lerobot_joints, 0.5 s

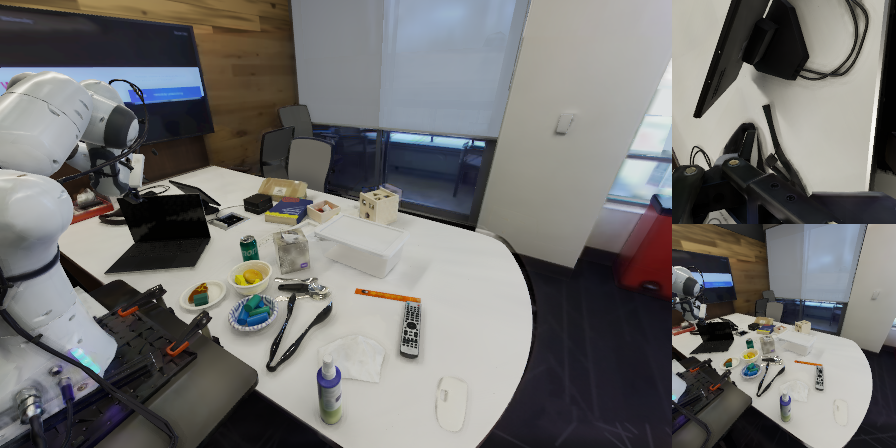R joints 32 61 32 -76 -101 145 -3, 683 -515 246, 32 -65 -69, -43 55 -72, 88. Camera -636 33 678, 47 -75 -47, -85 -52 -3
{"j1.pos": 32.4, "j2.pos": 60.9, "j3.pos": 32.2, "j4.pos": -76.1, "j5.pos": -100.6, "j6.pos": 144.8, "j7.pos": -3.5, "grip.pos": 100}

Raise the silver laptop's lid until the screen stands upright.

{"j1.pos": 33.3, "j2.pos": 67.3, "j3.pos": 33.4, "j4.pos": -66.0, "j5.pos": -96.2, "j6.pos": 145.0, "j7.pos": -11.7, "grip.pos": 100}
